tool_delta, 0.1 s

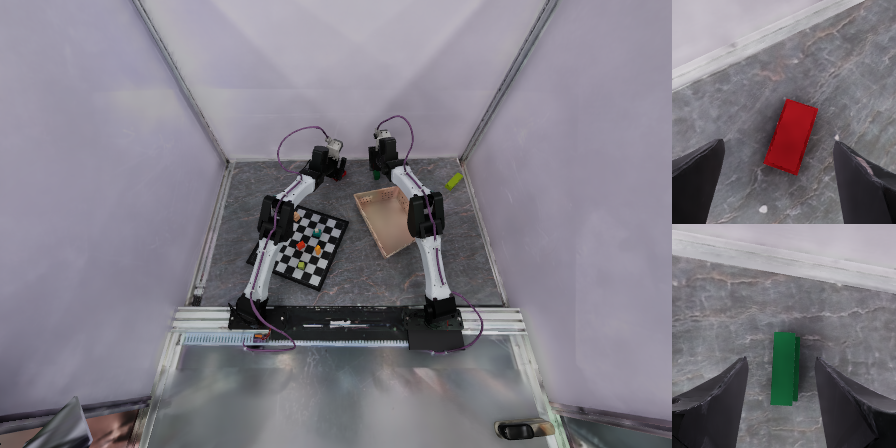R 159 899 812, -13 56 82, 99 0 15, 47. L -25 908 794, 43 47 77, 87 0 -49, 75. Camera 982, -2 87 49, 100 3 0

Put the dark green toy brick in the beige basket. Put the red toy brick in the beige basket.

R473503516497499502501 L490505524503501498501
